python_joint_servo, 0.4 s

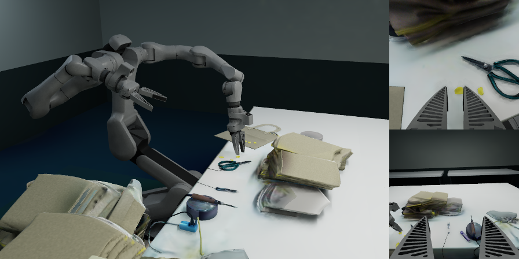R joints -136 -30 103 -167 135 -57 -37, 352 -334 385, 93 0 -38, -1 -100 -3, 119. L joints -7 21 110 -59 -131 60 29, 611 99 33, 17 -6 -98, -37 -93 0, 36. Camera 997 -1668 808, -32 88 -34, 94 34 0
right.servo_j([-2.378, -0.527, 1.800, -2.921, 2.361, -0.999, -0.648])
right.gripper.move(0.119)
left.servo_j([-0.130, 0.366, 1.920, -1.022, -2.290, 1.052, 0.502])
left.gripper.move(0.036)

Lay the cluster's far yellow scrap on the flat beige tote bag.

left.servo_j([-0.115, 0.339, 1.922, -0.998, -2.281, 1.052, 0.490])
left.gripper.move(0.037)
